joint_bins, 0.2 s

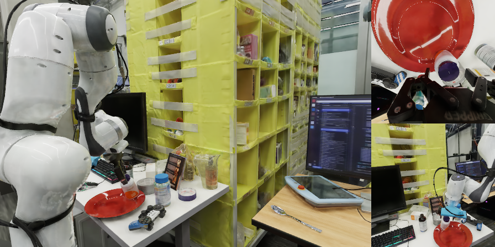R joints 3 11 24 -143 -61 161 125, 449 247 110, 34 -5 -94, 65 74 19, 82. Camera -197 -475 489, 85 50 -14, 50 -86 -4

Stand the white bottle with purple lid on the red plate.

128 128 128 128 128 128 128 239
